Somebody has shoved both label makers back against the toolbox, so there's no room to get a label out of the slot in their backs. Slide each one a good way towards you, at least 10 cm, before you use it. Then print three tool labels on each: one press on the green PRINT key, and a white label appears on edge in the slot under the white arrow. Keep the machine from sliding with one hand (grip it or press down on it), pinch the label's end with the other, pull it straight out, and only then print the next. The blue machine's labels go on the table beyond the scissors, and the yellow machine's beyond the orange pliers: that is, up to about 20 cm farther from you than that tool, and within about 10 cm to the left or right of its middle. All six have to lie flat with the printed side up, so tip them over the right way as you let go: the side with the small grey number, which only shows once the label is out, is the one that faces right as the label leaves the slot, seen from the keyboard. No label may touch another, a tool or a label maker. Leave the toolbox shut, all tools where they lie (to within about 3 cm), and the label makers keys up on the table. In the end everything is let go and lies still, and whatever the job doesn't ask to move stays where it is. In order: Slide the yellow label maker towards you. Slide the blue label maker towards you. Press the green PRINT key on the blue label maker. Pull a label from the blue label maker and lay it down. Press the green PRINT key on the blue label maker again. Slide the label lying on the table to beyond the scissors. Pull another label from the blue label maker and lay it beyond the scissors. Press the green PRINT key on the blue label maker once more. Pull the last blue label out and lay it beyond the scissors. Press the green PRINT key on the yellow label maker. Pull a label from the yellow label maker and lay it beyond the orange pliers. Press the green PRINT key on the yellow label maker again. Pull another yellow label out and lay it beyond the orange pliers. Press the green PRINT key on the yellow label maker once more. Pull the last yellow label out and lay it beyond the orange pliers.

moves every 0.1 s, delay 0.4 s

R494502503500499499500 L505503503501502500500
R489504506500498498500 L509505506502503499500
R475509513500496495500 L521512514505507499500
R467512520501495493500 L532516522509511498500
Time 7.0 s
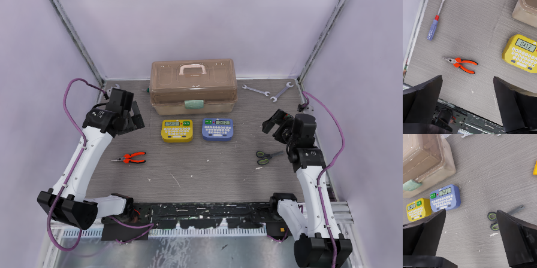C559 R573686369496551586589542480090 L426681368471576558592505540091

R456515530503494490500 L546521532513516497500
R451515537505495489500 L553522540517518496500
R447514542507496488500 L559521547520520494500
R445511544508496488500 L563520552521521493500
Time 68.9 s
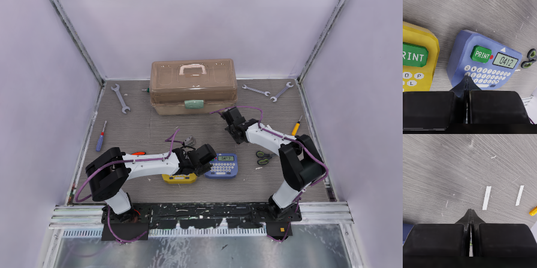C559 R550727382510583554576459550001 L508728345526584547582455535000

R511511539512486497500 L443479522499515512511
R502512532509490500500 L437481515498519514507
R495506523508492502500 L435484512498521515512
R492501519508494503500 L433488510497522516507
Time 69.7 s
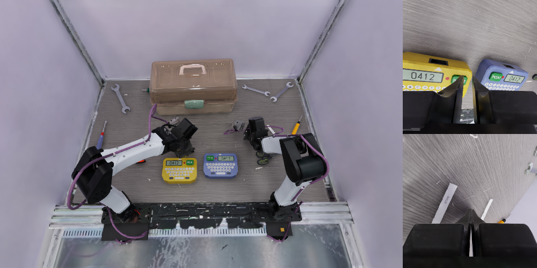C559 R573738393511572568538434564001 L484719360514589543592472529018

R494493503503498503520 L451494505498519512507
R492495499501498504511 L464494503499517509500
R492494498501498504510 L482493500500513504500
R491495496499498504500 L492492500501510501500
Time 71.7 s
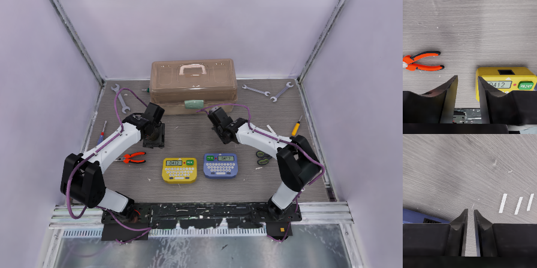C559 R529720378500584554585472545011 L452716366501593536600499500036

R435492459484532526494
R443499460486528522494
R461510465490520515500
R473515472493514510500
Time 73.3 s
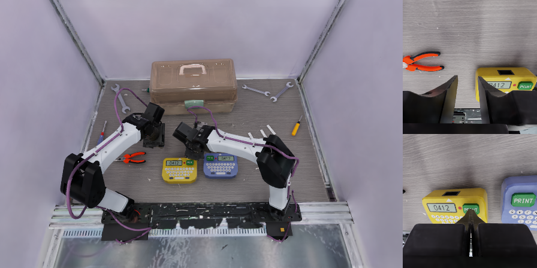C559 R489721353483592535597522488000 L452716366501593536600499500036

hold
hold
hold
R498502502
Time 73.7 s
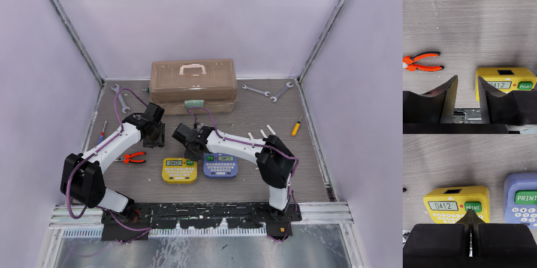C559 R488721352482592534596523488000 L452716366501593536600499500036

R496505503
R496509503
R496513503
R497515502
R499516501
R501518500500499498500
R504519499499499497500
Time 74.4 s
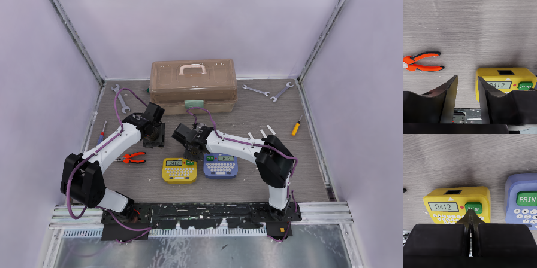C559 R488722352482592534596524488000 L452716366501593536600499500036

R510524496497499493500
R516531492496499489500
R518533491495499488500 L501500499
R521536490494499486500 L502500500
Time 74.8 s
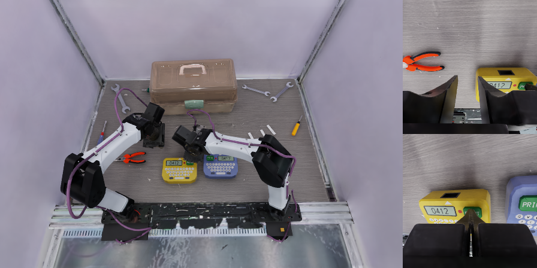C559 R488726352482592534596524488000 L452717366501593536600499500036

R521536490494499487500 L503501500
R521536490494499487500 L505501500
R516527492495499489500 L506501500
R511519495497499492500 L508501500
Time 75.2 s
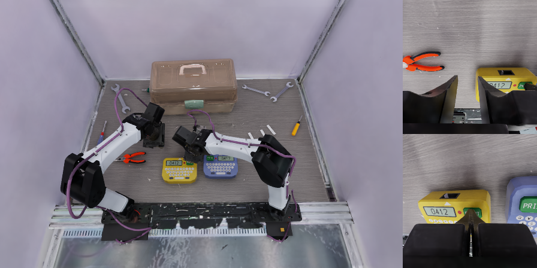C559 R488726352482592534596524488000 L452717366501593536600499500036

R504502498499500496500 L511500501
R498486502501500500500 L512500501
R497480494502504504500 L513500502
R497475487504509509500 L514499503
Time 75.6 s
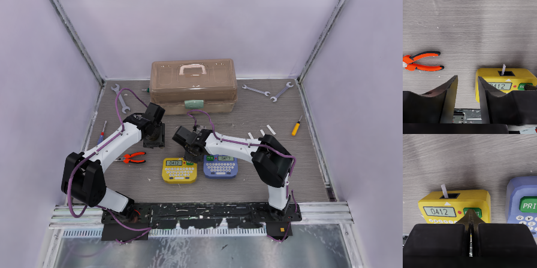C559 R488726352482592534596524488000 L452717366500593535600499501036

R496479477506515515500 L515499503
R497484471508519520500 L516498504
R495491479510520521500 L517498505
R491496489510520521500 L518498505
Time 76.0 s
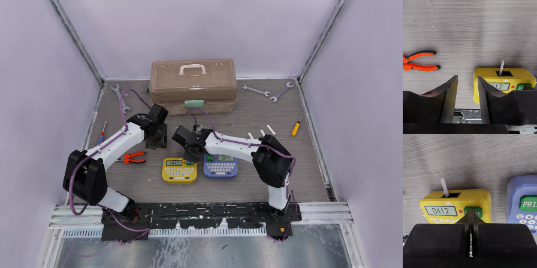C559 R487725352481592534596525486000 L454719365500594534600500501036

R489499503509516516500 L518497506503499499500
R489501510508511512500 L519496507503499499500
R490498513507507508500 L519496507504499499500
R493501512506505506500 L519497507503500498500
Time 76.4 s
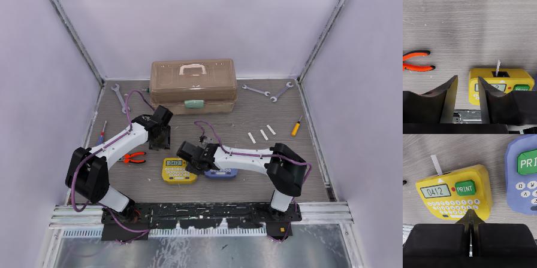C559 R489726340475588539590536476000 L457721365499594534600500501036

R499507509504503502500 L518499506503500498500
R504512506503502499500 L517499506503500498500
R517522499500501491500 L517499506503500498500
R530531492497500484500 L516498505503500498500
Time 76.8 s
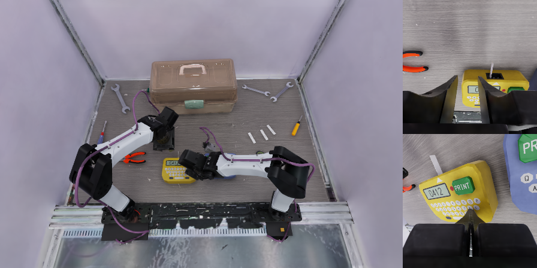C559 R487728339470584545583546470000 L461723365499594534600501501036

R542540487494499478500 L515498505503500498500
R554549482492498472500 L514498505503500499500
R564557477490497467500 L514498505503500499500
R574566471487496462500 L513498505503500499500
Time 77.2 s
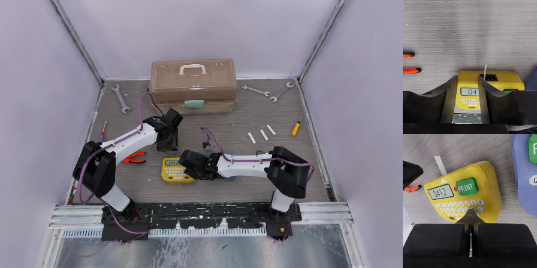C559 R485728340467582546581550469000 L464725365499594533600501501036

R580570470486496459500 L513498505503500498500
R584573468485496457500 L512497506503500498500
R582568468486496458500 L512497505503500498500
R582568468486496459500 L511498504
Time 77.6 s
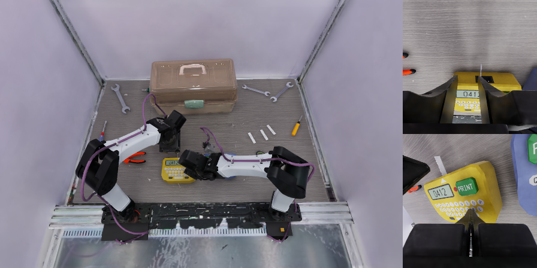C559 R485728340467582546581550469000 L467727364498594534600501501036

R582568469486496459500 L511498504
R582568469486496459500 L510497504
R582568469486496459500 L509497503
R582568468486496459500 L509497503
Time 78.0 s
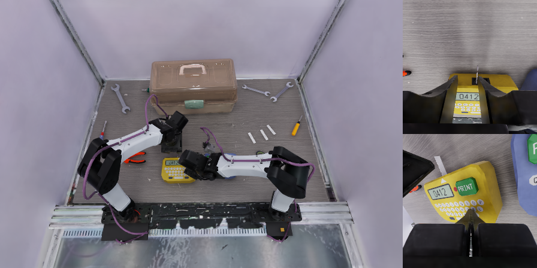C559 R485728340467582546581550469000 L468728365499594534600500502036

R582568468486496459500 L508497503
R582568469486496459500 L508497503
R582568469486496459500 L507497503
R582568469486496459500 L507496503
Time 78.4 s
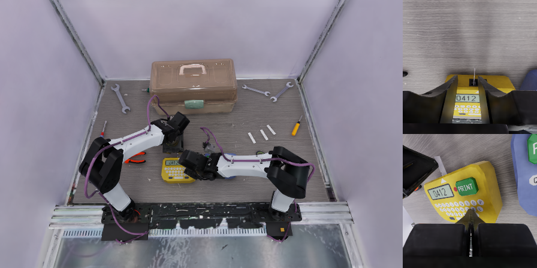C559 R485728340467582546581550469000 L470729365499594534600500502036

R582568469486496459500 L506496503
R582568468486496459500 L506495503
R582568468486496459500 L506495503
R582568469486496459500 L506495502
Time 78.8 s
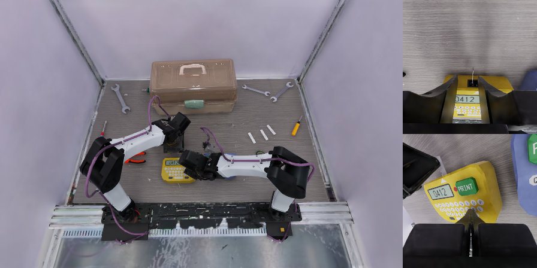C559 R485728340467582546581550469000 L470729365499594535600500502036

R582568469486496459500 L505495503
R582568469486496459500 L504495503
R582568468486496459500 L502497502
R582568469486496459500
R582568469486496459500
R582568469486496459500
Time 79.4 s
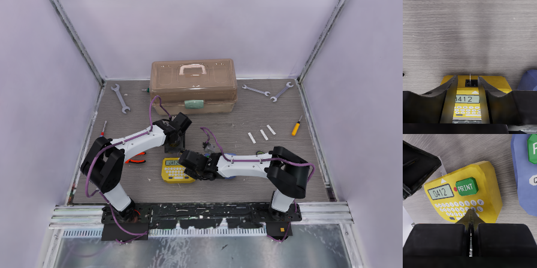C559 R485728340467582546581550469000 L472729365500593536600500502036

R582568468486496459500 L500507499500501501493
R582568469486496459500 L500513500500501501493
R582568469486496459500 L501521500499501501484
R582568469486496459500 L500528499499501501489
R582568468486496459500 L498530496499501501486
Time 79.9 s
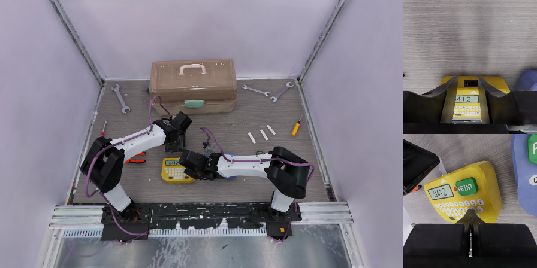C559 R485728340467582546581550469000 L472728366500593536600499502036

R582568468486496459500 L496529494499501501493
R582568469486496459500 L497519495499501501495
R582568469486496459500 L498512497
R582568469486496459500 L498508497
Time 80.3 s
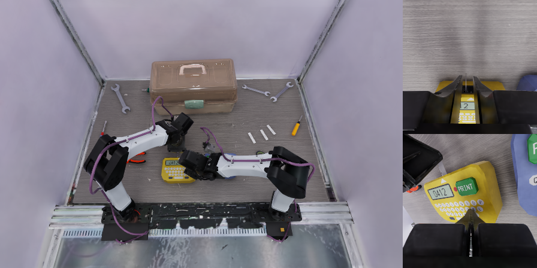C559 R485728340467582546581550469000 L473732367500593537600499501019

R582568468486496459500 L497507496
R582568468486496459500 L496507495
R582568469486496459500 L496507495
R582568469486496459500 L495506494
